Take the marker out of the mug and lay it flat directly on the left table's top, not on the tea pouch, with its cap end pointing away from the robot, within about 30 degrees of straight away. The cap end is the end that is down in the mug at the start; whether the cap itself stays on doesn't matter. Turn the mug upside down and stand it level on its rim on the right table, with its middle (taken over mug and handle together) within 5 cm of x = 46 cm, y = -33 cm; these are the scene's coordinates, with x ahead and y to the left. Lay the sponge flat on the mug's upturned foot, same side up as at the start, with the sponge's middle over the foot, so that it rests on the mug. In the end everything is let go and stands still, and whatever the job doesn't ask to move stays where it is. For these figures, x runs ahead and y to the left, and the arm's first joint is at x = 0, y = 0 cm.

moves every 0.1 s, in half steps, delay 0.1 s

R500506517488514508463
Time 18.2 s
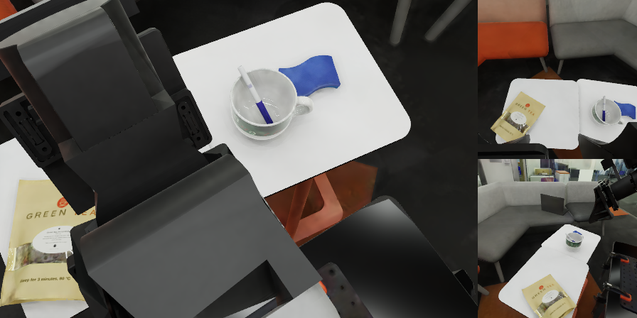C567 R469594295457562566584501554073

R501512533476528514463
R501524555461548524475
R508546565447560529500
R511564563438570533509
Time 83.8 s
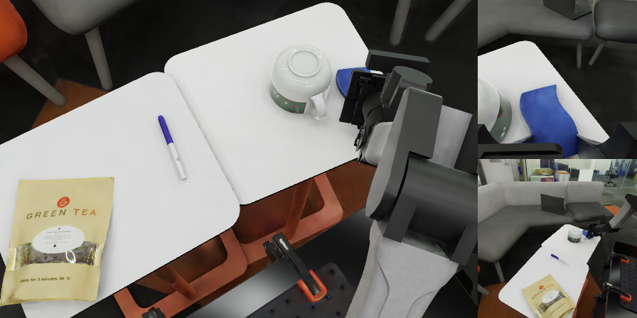C567 R559685354513556582598503482060

R502500499500500500505
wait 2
R502476499
R504454499
R507418500
R512384499
R515352504
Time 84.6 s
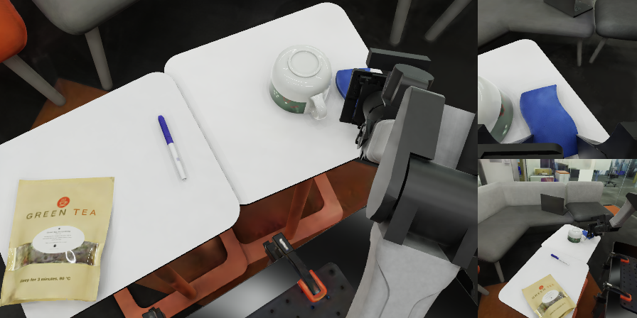C567 R559683353512559580598503482060

R518338505508498497500
R495360503506498498500
R471388500
R426430502498496501500
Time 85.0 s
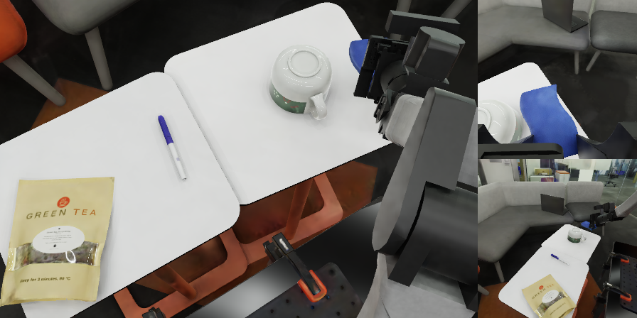C567 R561662355514555582598502482060

R392456505
R367476508498496501500
R367484508
R400492505
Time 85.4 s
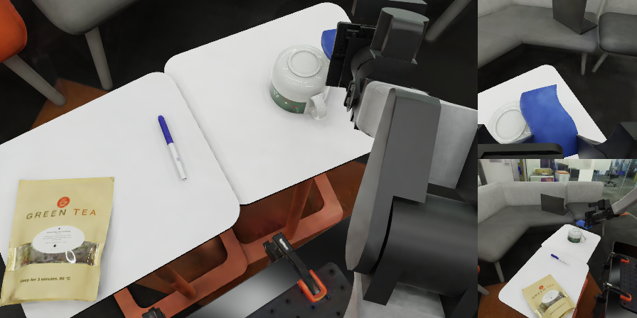C567 R544659357509558581599502487060

R432492507506506501500
R464496507507508500500
R482506510510508500500
R491512508509508499500
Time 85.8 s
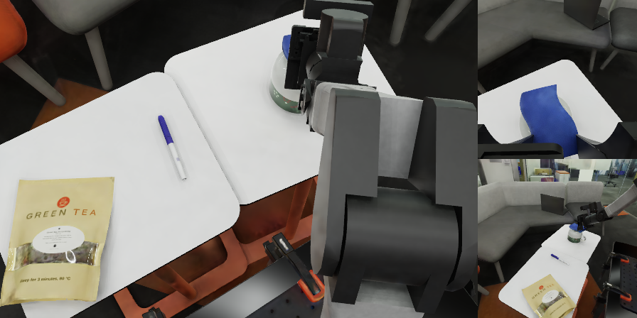C567 R531661357508559580599502488060

R495522503507506500500
R492520498
R492512498
R493502500
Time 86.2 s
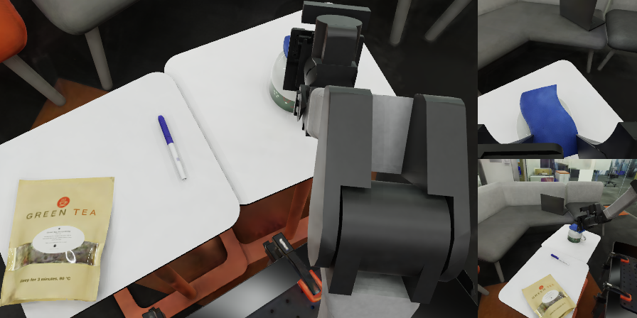C567 R531663358511557581599501486060

R493502500
R494504499
R493504497
R494504499
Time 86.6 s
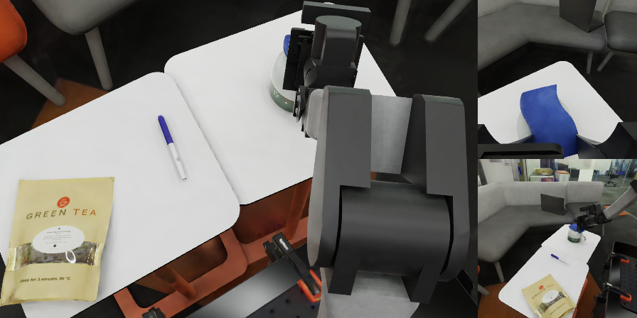C567 R531663358511556582599502485060

R494502499
hold
hold
hold
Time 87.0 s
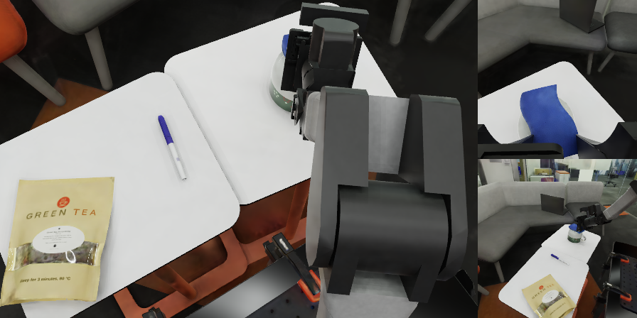C567 R530663358511556582599502485060

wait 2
R502502499498500501514
R502502499498500501514
R502502499498500501511
hold
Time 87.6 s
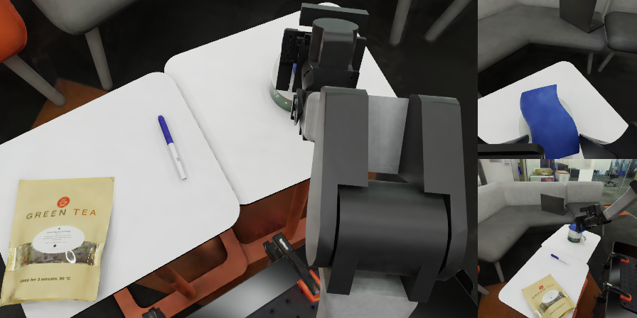C567 R530663358511556582599502485075

hold
hold
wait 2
R498490487
R498480475
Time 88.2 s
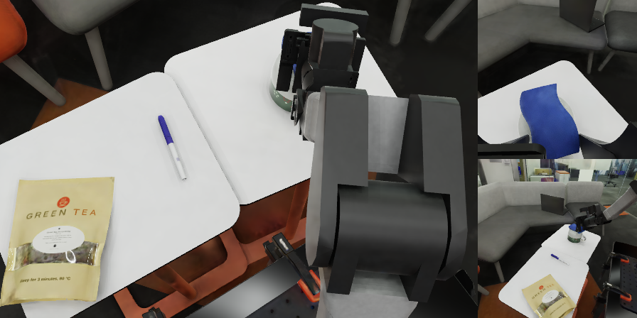C567 R530664358511556582599502485074

R494460456
R493432447
R492392452511500498500
R495370460515500497500
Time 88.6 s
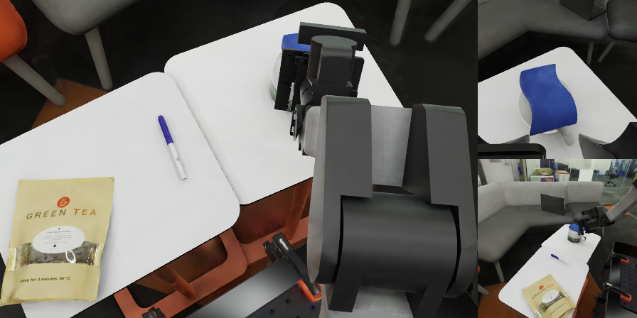C567 R529665348511562578599502485074

R493376461513500498500
R491396458509500499500
R491436470
R493468478
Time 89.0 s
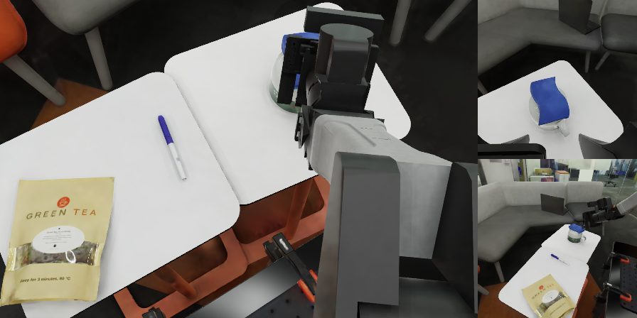C567 R528647343511556582599503485074

R494486487
R495488489
R496484493
R495482496
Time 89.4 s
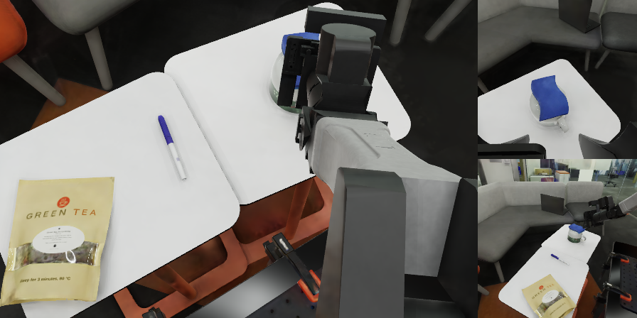C567 R528647341511558581599503485074

R496480498
R498478501
R502482503
R503492501
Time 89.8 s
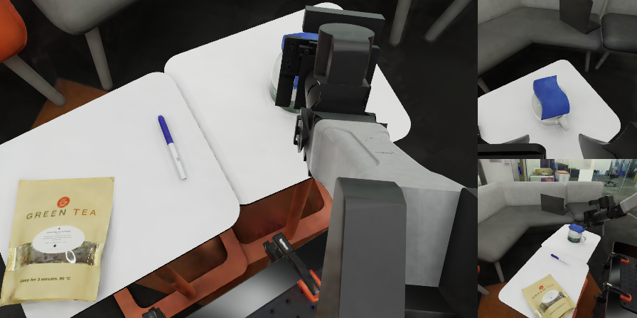C567 R527645341511557582599503485074

hold
hold
hold
hold
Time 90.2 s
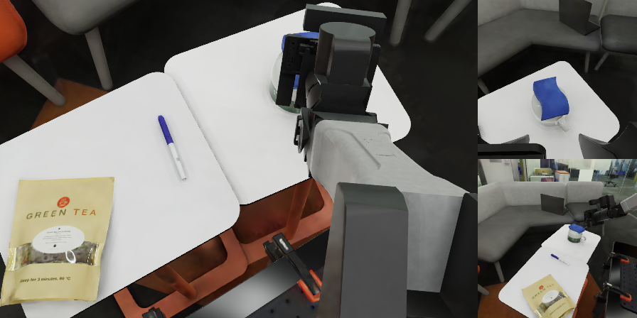C567 R527645341511556582599502485074

hold
hold
hold
hold
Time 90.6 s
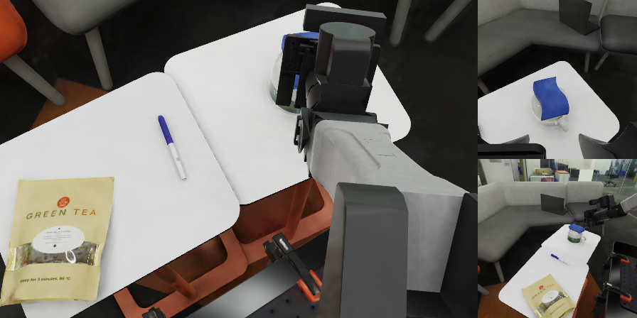C567 R527645341511556582599502485074

hold
hold
hold
hold
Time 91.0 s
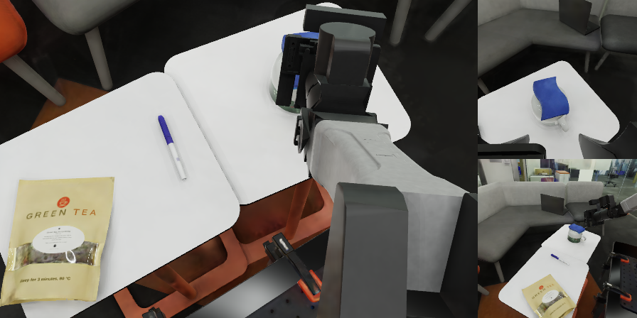C567 R527645341511556582599502485074

hold
hold
hold
hold
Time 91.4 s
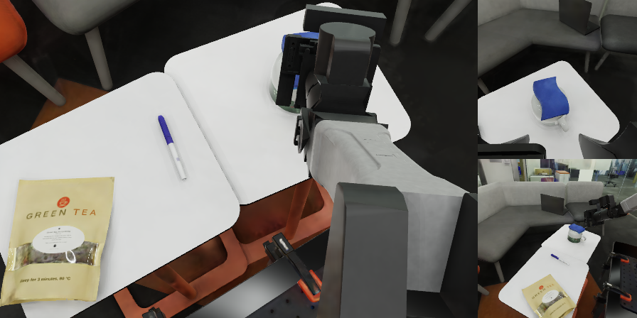C567 R527645341511556582599502485074

done
